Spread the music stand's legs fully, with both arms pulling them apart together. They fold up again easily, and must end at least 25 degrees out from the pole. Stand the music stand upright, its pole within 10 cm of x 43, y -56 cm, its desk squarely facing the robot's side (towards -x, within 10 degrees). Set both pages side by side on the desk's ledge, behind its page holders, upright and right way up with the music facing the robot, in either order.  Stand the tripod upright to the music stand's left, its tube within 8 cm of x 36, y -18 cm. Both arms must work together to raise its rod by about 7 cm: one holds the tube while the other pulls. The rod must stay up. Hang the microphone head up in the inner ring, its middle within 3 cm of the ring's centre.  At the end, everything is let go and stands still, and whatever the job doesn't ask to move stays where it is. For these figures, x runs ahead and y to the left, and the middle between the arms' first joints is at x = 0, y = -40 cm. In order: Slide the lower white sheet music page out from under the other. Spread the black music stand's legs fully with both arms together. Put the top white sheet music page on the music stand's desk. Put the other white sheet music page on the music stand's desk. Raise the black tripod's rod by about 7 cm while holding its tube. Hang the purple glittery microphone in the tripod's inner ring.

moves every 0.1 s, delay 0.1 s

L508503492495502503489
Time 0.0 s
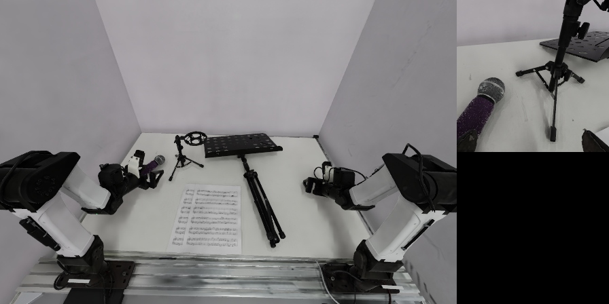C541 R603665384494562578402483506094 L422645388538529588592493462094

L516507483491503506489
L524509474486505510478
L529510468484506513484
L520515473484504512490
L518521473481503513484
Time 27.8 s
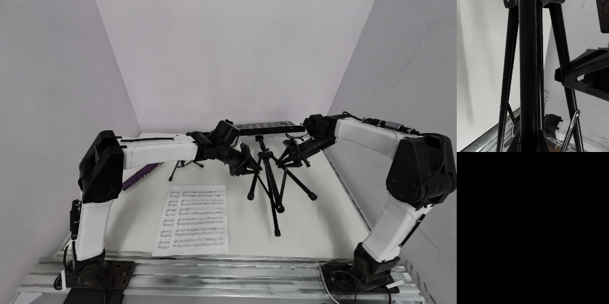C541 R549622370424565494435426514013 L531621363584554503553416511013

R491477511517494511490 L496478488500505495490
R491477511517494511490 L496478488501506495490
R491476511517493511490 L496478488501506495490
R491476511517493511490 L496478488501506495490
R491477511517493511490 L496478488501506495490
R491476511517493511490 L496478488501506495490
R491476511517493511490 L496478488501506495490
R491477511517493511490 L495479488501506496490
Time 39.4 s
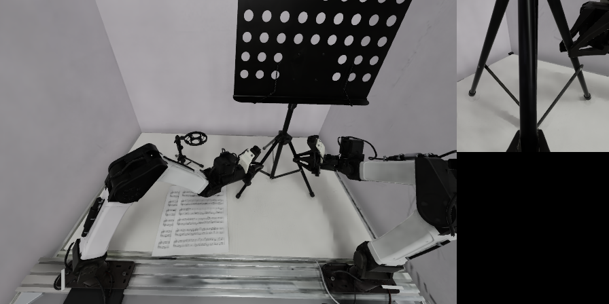C541 R569624384418528549453513413014 L537631381584515551551504414013

R507527502497505494490 L494542504496498507490
R507527502496505494490 L494542503496498507490
R507527501496505494490 L494542503496498507490
R507527501496505494490 L493542504496498507490
R507527501496505494490 L493542504496498507490
R507527501496505494490 L493542504496498507490
R507527502496505494490 L494542503496498507490
R507526501496505494490 L494542504496498507490
R506526501496505494490 L494541503495498507490
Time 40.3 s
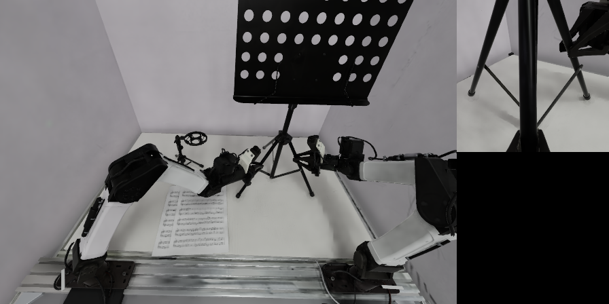C541 R569624384417527549453515413014 L537631381585515551551505414013

R506526500495505494490 L494542502495498507490
R506526500495505495490 L494542502495498507490
R506526500495505495490 L495542502495498507490
R506526500495505495490 L494542502495498507490
R506527500494505494490 L494542502494498508490
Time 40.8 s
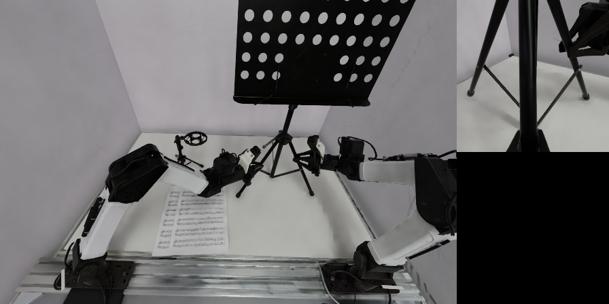C541 R569624384417527550453516413014 L537631381585514551551505414013

R506527500494505495490 L494542502494498508490
R506527500493505495490 L494542502494498508490
R506527500493505495490 L494542502494498508490
R506527502493505495490 L494543503493498508490
R506528503492505494490 L494543505492498508490
R506529505490505495490 L495543506491498508490
R506530507489505495490 L495544507490498508490
R506531509488505494490 L495544508488499508490
R507531509487506494490 L496545509487499508490
R507532508487506494490 L496545509487499508490
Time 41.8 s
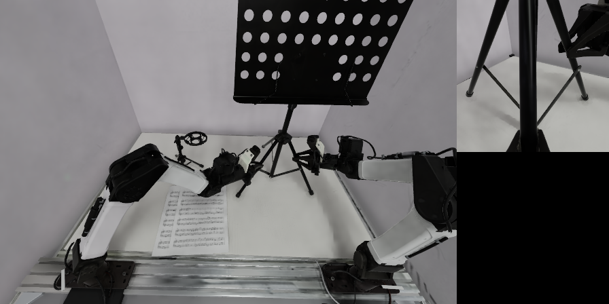C541 R569624385417527548454514412014 L537631382585514551551503414013

R507532507487506494490 L496545508488499509490
R507527505488506494531 L496545506489499509532
R507523504489506494531 L496545505489499509532
R507522502488507495526 L495544505490498509527
R503517498485506499500 L493544508489495509500
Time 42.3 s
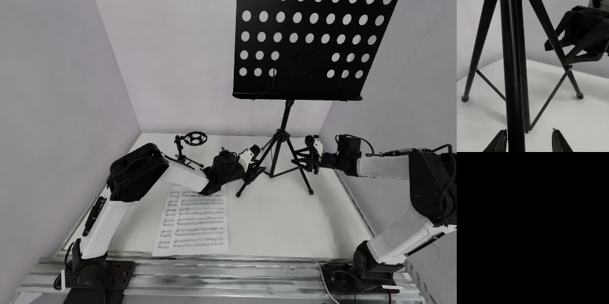C541 R571626388420531551454521414043 L537631382587514548548502412043

R509513490484505502500 L486542502490494509500
R516510482485505503500 L478539497491494509500
R524505472486505504500 L466536488493493509500
R526501461488503505500 L458526482495493507500
R515502452485504507500 L456504482498493504500
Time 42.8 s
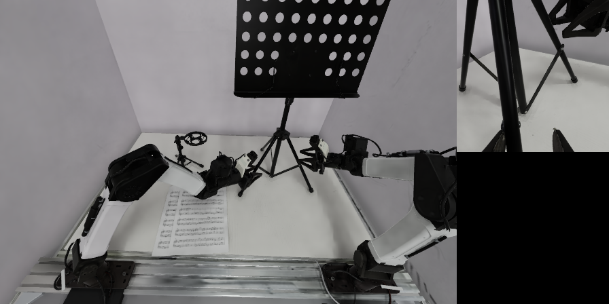C541 R581623385425531558449529419043 L529639376586522546546504411043

R505504450482506508500 L456490485499492500500
R495510458479505509500 L467494494498492500500
R487510463477509511500 L465498497496492501505
R482513466474513512500 L462504500494493503505
R480516465472517512500 L457508497492493505500
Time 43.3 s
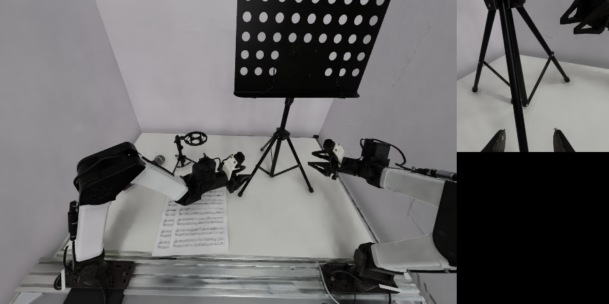C541 R581619374427530562445530422043 L520630369587515546546507411047

R480511469473520512500 L453501500492493504505
R484512473473523512500 L452498503492493503505
R487518474470525512500 L451502502490494504500
R493525481471522511500 L462515504489494506500
R494529483470522510500 L463519502487494508505
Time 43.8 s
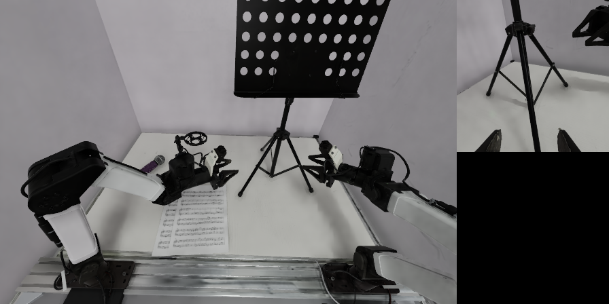C541 R571611364434527570434524429043 L505615367588507547546508412052

R493534484469523508500 L461522501486494509505
R487535479469524508500 L454523500484494509500
R493532482473521507500 L461523503485494508500
R493535489474522505500 L462523503485495508505
R489540495474523502500 L462528502483496509505
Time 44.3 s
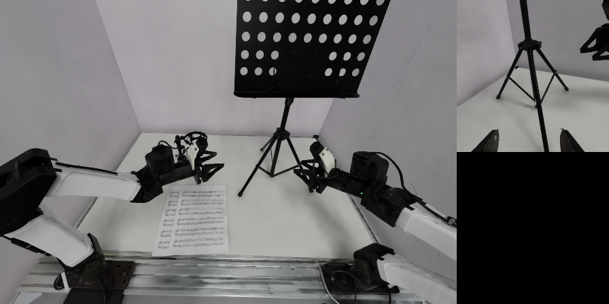C541 R563611358441532574425513435043 L493606365588504546546509412058

R477540493475522501500 L455529502482496510500
R485534494479519501500 L465529503483495510500
R490526500482522500500 L466531507482497511500
R489521503485523500500 L466540512480499513500
R475521500485521500500 L459542519479500515500
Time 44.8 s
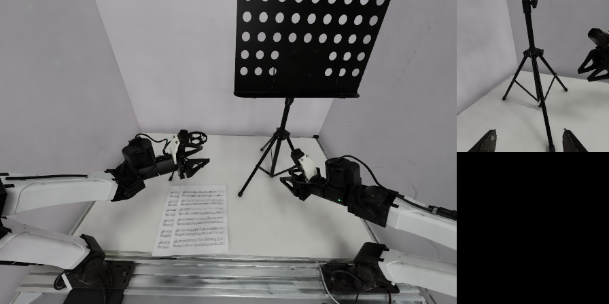C541 R551619356450545574419506441043 L480601364589507545544510411061

R480521498486517500500 L467537515481499512500
R483521500487519500500 L469531515482502512500
R482515501489520501500 L468530517482504512500
R473517500488520500500 L460530525481505514500
R480520496488517500500 L468533520480503512500
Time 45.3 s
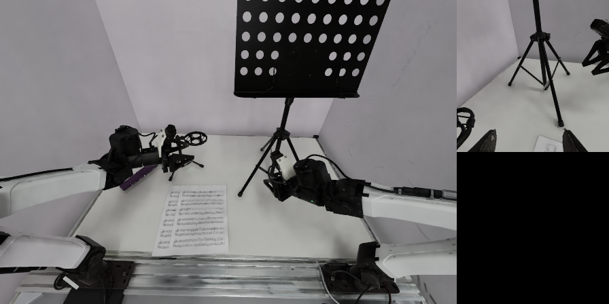C541 R535624355457554572416504446043 L466600372590515542540514409061

R485522496488518499494 L470539516478505513500
R484521496489519498494 L468542513476506513500
R474522494488519497500 L460538519477506513500
R482522493489517497500 L465538515477503511500
R490526494489518496500 L467540509476505511500
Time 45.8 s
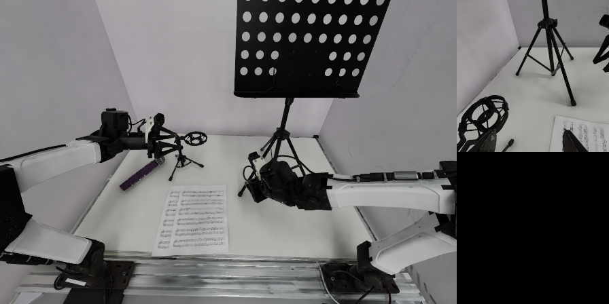C541 R519629354463560571412501453039 L454600382590527535531519407061

R494528494489520495500 L466540506475506511500
R488530494489520495500 L458535512475506511500
R494528492490518495500 L465536505474504509500
R502533492490520495500 L469538500473505509500
R508535493490524495500 L470536498472506509500
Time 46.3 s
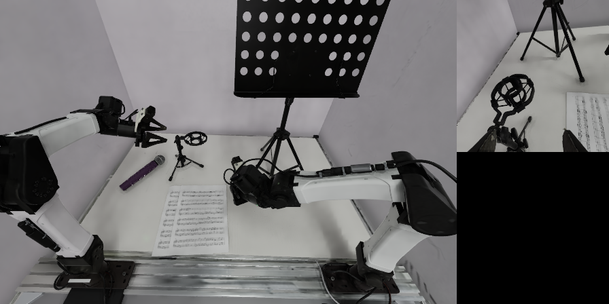C541 R510635354471567568408499461039 L442603391588538527521520404061

R505538494490525494500 L466531505473506509500
R507544492490526494500 L471533510473504507500
R511542491491526494500 L481536506472502505500
R515536491492525494500 L490535503472501504500
R516529492494523494500 L492532502473500504500
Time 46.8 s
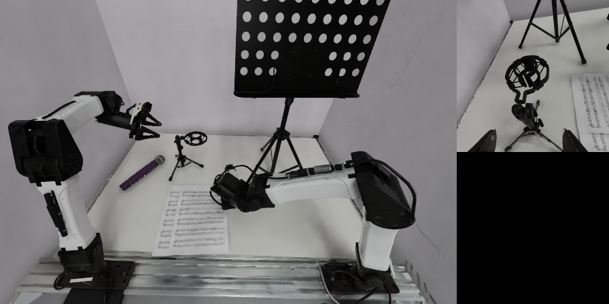C541 R504648354484575564402497479039 L435604403588544519511520403061

R519520493496519494500 L493529497474498504500
R520517493497517494500 L495530495474497503500
R521515492498516493500 L496531493473496503500
R519515493498515493500 L497530496474496503500
R519515492499514493500 L497531497475496503500
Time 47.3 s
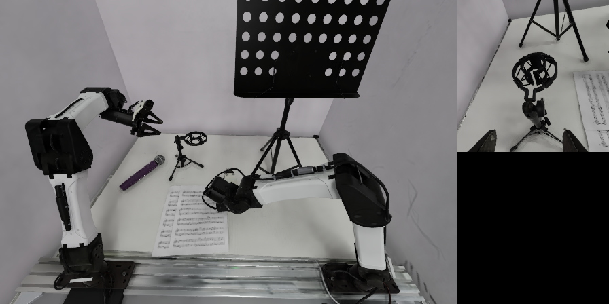C541 R502653354490579561401496489039 L434605408587545518509520403061

R519515492499513493500 L497532496474496503500
R519514492499513493500 L497532495474496503500
R518513493499513493500 L497531495474496503500
R519512493499512493500 L498532493474496503500
R520510492500511493500 L498531491474496503500
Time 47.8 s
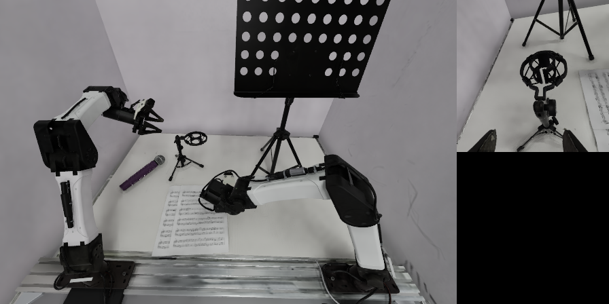C541 R502656354493580560400496494038 L434605412587545518509521403061

R521508492500510492500 L498531488474496503500
R520507492500510493500 L497530487474496503500
R520507492500510493500 L497530487474495503500
R520507492500509493500 L497530487474495503500
R520507492500509492500 L497531487474495503500
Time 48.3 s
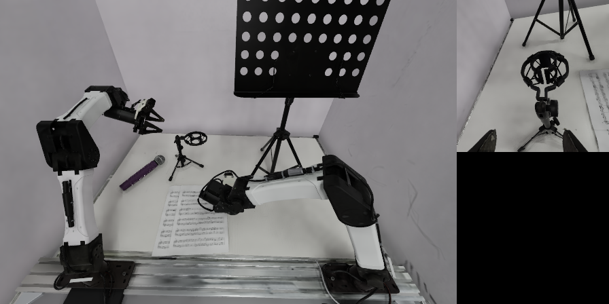C541 R502656353494580559400496495038 L434605412587545518509520403061

R520507492500509492500 L496530487474495503500
R520507492501509492500 L496530487474496503500
R521508492501509493500 L497531487474496503500
R521508492501509493500 L496530487474496503500
R521508493501509493500 L497531487474495503500
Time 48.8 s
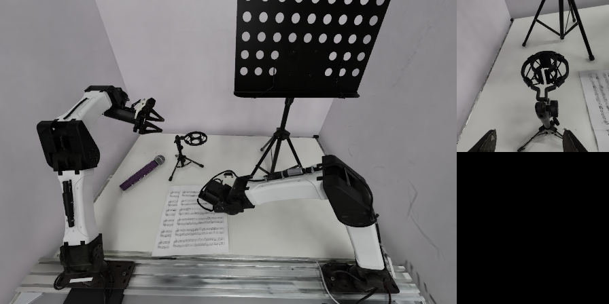C541 R502656353494580559400496495038 L434605412587545517509520402061

R521507493501509493500 L497531487474495503500
R521507493501509493500 L497531487474496503500
R521508493501509493500 L496531487474496503500
R521508493501509493500 L496531487474496503500
R521507493501509493500 L497531487475496503500
R521507493501509493500 L497531487475495503500
R521507493501509493500 L497531487475495503500
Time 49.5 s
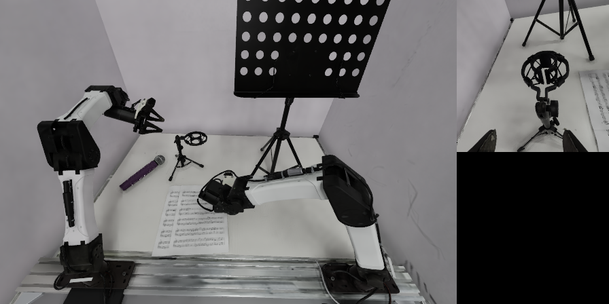C541 R502656353494580559400496495038 L434605412588545517509520402061

R521508493501509493500 L496531486475496503500
R521508493501509493500 L496530486475496503500
R520508493500508493500 L497529486475496503500
R521507494500508492500 L497529486475496503500
R521507495500508492500 L496529486475495503500
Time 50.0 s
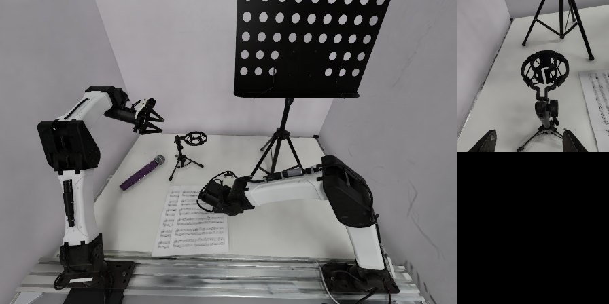C541 R502656353494580559400496496038 L434606412588545517509519402061

R520507495500508493500 L497529486475496503500
R519506496501507494500 L497529486475496503500
R518505496501507494500 L497529486475496503500
R518505496501507494500 L497529486475496503500
R516506497501506494500 L496529486475496503500
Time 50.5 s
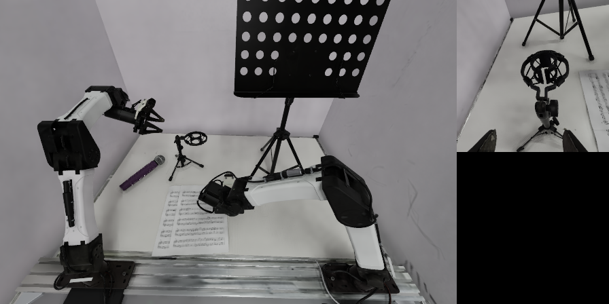C541 R502657352496581559400497496038 L434607412587546517509518402061

R514509499501506494500 L497527487476496503500
R511511501501505494500 L498521487480496502500
R509513502501504494500 L499513487483497501500
R509510503501504495500 L499509487485498501500
R508508503501504496500 L499509486485498500500
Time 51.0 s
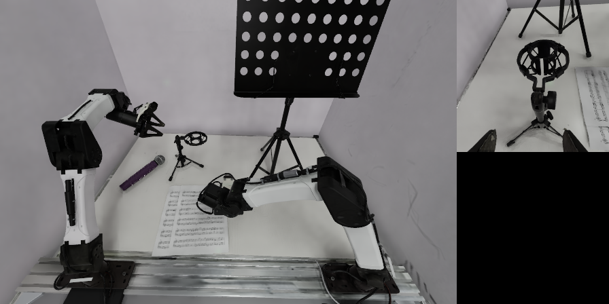C541 R502660353496581559400499495038 L433611412586549515511511401061

R507507503501503496500 L500508486486498500500
R506508503501503496500 L500508487486498500500
R507509503501503496500 L500508487486498500500
R507509503500504496500 L500508486486498500500
R509507503500505497500 L500508486486498500500
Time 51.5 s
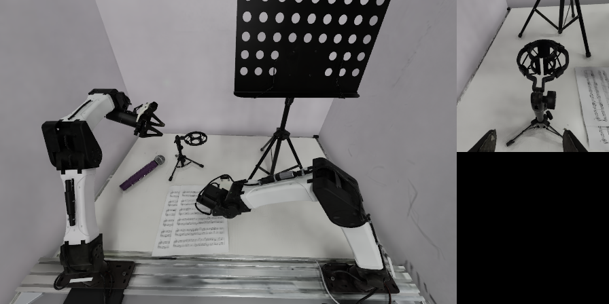C541 R499661354494580560400499491038 L433611412586549515511510401061

R511506502500506497500 L500508486486498500500
R513505501500506497500 L500508486486498500500
R514506500499506496500 L500509486486498500500
R515506500499506496500 L500508487487498500500
R515506499499506496500 L500507489489499500500
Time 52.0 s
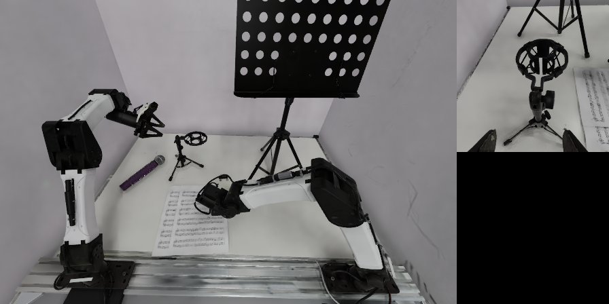C541 R498661354493579560401499490038 L433612411586550514512506401061

R515506499499507496500 L500504490491499500500
R515506499499507496500 L500504491492500500500
R516507499499507496500 L500503492493500500500
R516506499499507496500 L500503492493500500500
R516506499499507496500 L500503493494500500500
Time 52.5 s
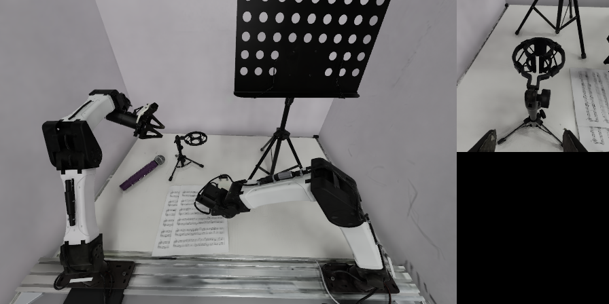C541 R498661354492579560401498490038 L433612410586550512512503401061

R516506499499507496500 L500503494495500500500
R516507499499507496500 L500503494495500500500
R516507499499507496500 L500503494495500500500
R515506499499507496500 L500503494495500500500
R516506499499506495500 L500503494495500500500
R516506499499506495500 L500503494495500500500
R515506499499506496500 L500503495495500500500
R515506499499506495500 L500503496496500500500
R515506499499506495500 L500502498
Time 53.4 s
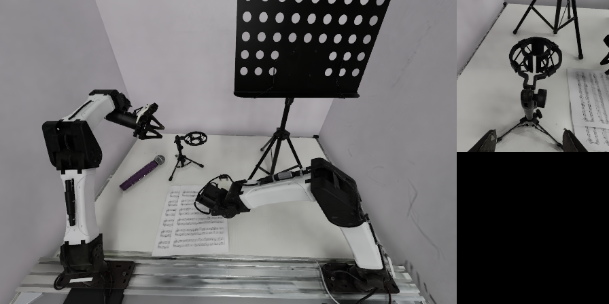C541 R498661354493579560401498490038 L433612409586550511512500401061

R515506499499506496500 L499502499
R515506499499506496500 L499502500
R515505499499506496500 L499502500
R515505499499506496500 L500502501
R515505499499506496500 L500502501
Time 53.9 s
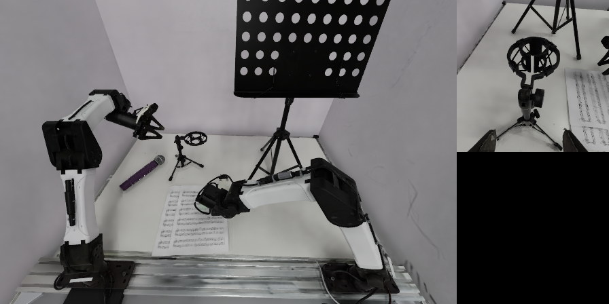C541 R498661354493580560401499490038 L433613409586550510512499401061

R515505499499506496500 L499502501
R515505499499506496500 L499502501
R514505499499506496500 L499502501
R511504500500505496500 L500502501
R508503500500503497500 L500502501
R504500501 L499502501
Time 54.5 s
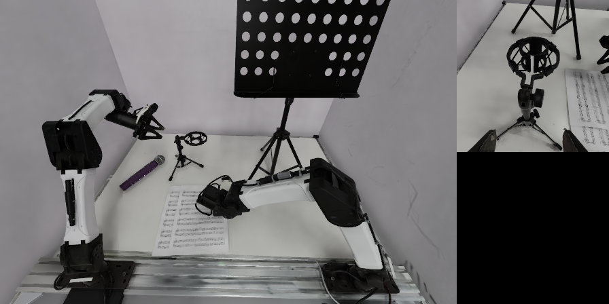C541 R502663354498581559400502494038 L433613409586550510512499401061

R502498501 L499502501
R502498501 L499502501
R501498501 L500502501
R501498501 L500502501
R501501501 L499502501
R501505501 L499502501
R501510501 L499502501
R501513501 L500502501
R501512502 L500502501
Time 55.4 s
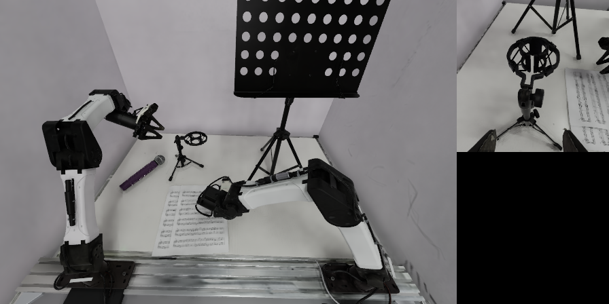C541 R502665354499581559400503494038 L433613409586550510512499401061

R502511501 L500502501
R503511501
R504513500
R505513500
R505513500
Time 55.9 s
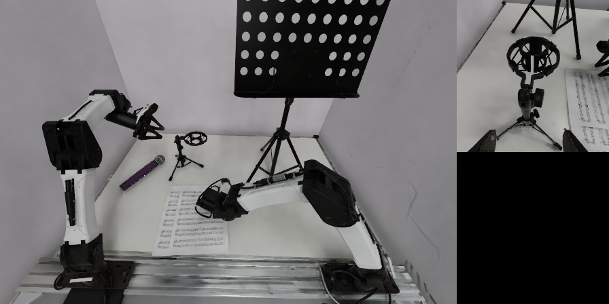C541 R501667354498581559400501494038 L433613409586550510512499401061

R505513500
R505510500
R505509499
R506509499
R506509499
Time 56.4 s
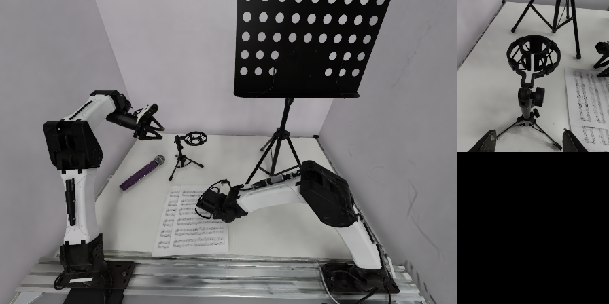C541 R501668354497580559400501495038 L433613409586550510512499401061

R506509499
R506508499
R506509499
R506508499
R506508499
R506509499
R506509499
R506508499
R506508499
R506508499
R506508498
R506508499
R506508499
R506508498
R506508498
R506508498
R506508498
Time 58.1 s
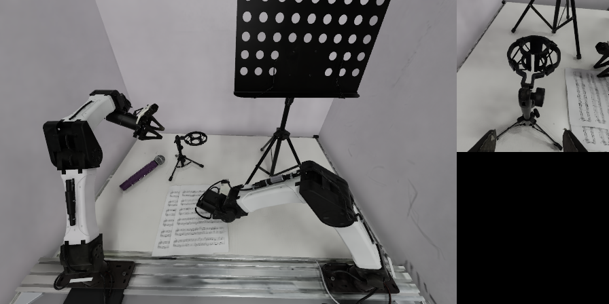C541 R500668354497580560400500495038 L433613409586550510512499401061

R506508498
R506508498
R506508497499500498462
R506508497499500498462
R507508496498500497479
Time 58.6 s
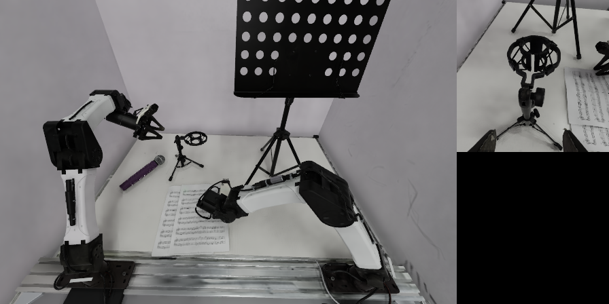C541 R501668355497578562400500496008 L433613409586550510512499401061

R506508495497499497492
R506508495497499497492
R506508495497499497492
R506508495497499497492
R506508495497499497492
R506508495497499497492
R506508495497499497492
R506508495497499497492
R506508495497499497492
R506508495497499497492
R506508495497499497492
R506496493498497497492
R507485491500494497492
R507469488502490498492
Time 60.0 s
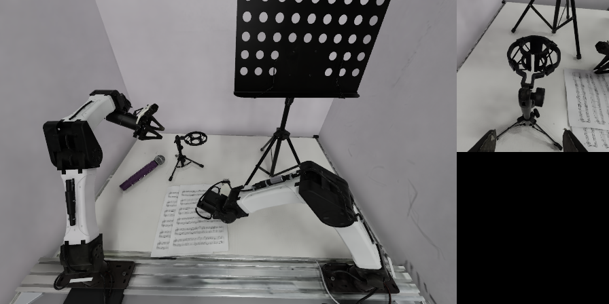C541 R501668355497578562400499496008 L433613409586550510512499401061

R507453486504486498492
R503438487506484500492
R494425488507483503492
R491421488509482505492
R494424488509482504492
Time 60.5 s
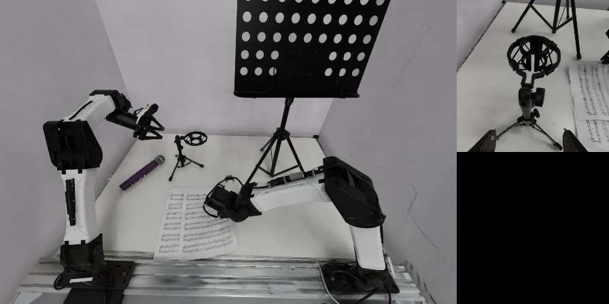C541 R504654352489576565402502482008 L433613409586550510512499401061

R500429488512481502492
R501430489515481501492
R503428489519480502492
R503424491522479504492
R503422492523478505492
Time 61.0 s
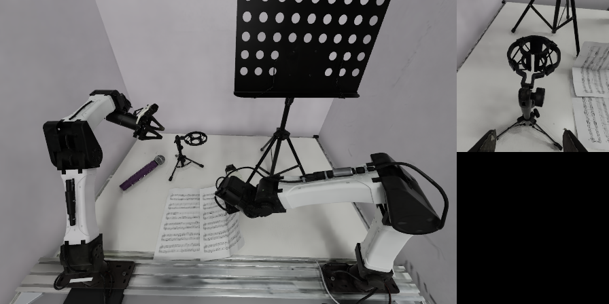C541 R508635348476567570408507462008 L433613409586550510512499401061

R502419494525479506492
R501418494525479506492
R501420492526478506492
R502420492525478506492
R503420491525478506492
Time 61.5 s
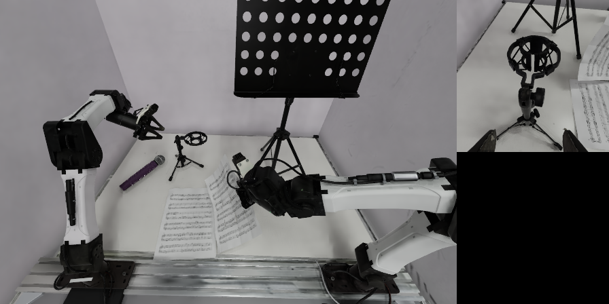C541 R513614346458548577418518445008 L433613409586550510512499401061

R506418492524478508492
R511417493524478509492
R520416497524480511492
R525413499524482512492
R527412499524482513492
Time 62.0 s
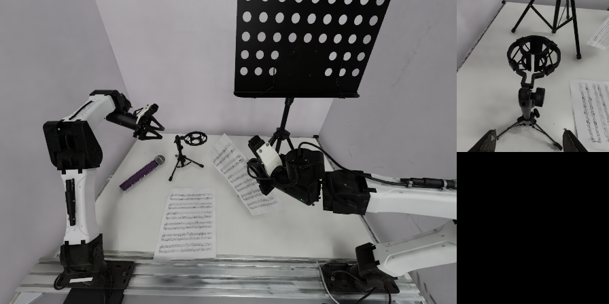C541 R521590347442526577428528437008 L433613409586550510512499401061

R528412497524481513492
R529413496524481512492
R528412493525480512492
R516426487521482511492
R516420484521481512492
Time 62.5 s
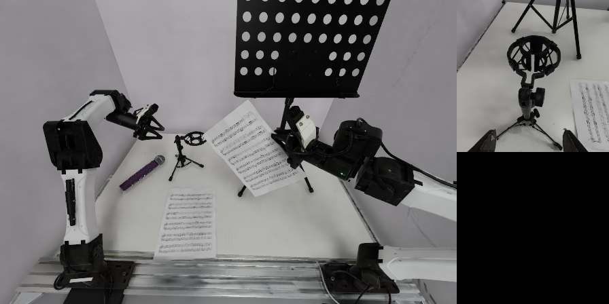C541 R536570355434506575430534437008 L433613409586550510512499401061

R519414483522481513492
R515423483520484512492
R521416485519487513492
R519414482518487513492
R515425482515488511492
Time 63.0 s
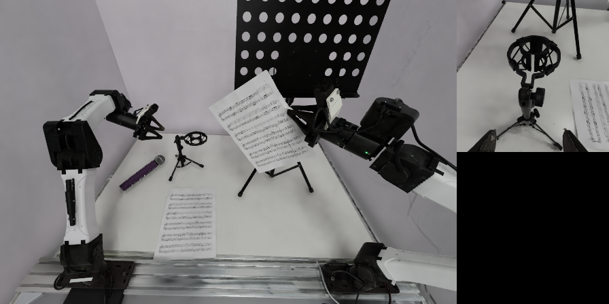C541 R543552357428490569433536435008 L433613409586550510512499401061

R521424487513491512492
R519426487511491512492
R524417491511492513492
R519432488510493510492
R518433485509492510492
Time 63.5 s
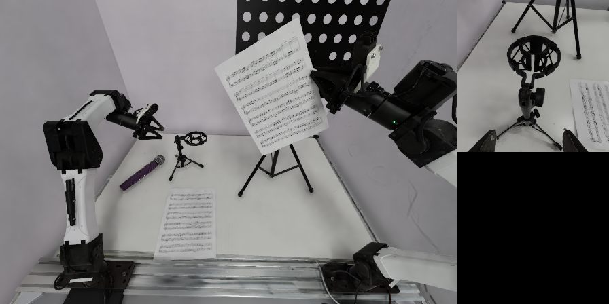C541 R554529363432475569427533440008 L433613409586550510512499401061

R518433485509491510492
R525420490510493511492
R529419492510494512492
R524422489509493512492
R514441492506493512492
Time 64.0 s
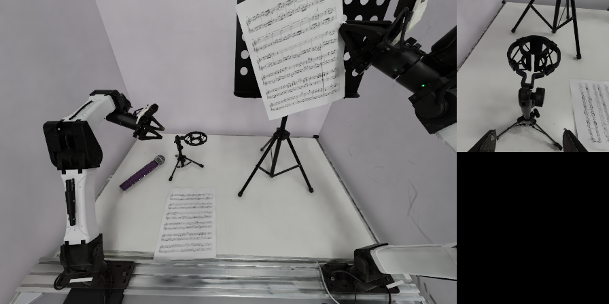C541 R565507369437463568423526442008 L433613409586550510512499401061

R507456497504494512492
R500473492503494509492
R498481494503496508492
R498482491503497508492
R498481491504499509492
